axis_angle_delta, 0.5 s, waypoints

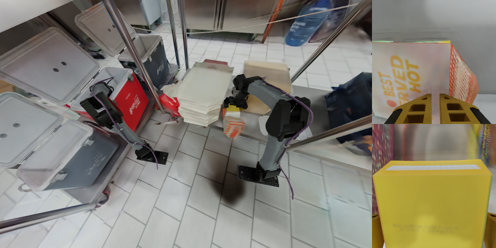R 406 -175 89, 10 8 -99, 7 -100 -7, 89. L 262 614 100, -3 5 -100, 100 -3 -3, 3. Camera -84 9 716, 45 17 -88, 18 -98 -10

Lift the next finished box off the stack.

right position: 0.1 -0.1 0.0; rotation: -0.68 -0.49 -0.55 0.4; gripper: 8.6
left position: 0.4 -0.5 -1.1; rotation: -0.74 -0.67 0.00 2.3; gripper: 0.3
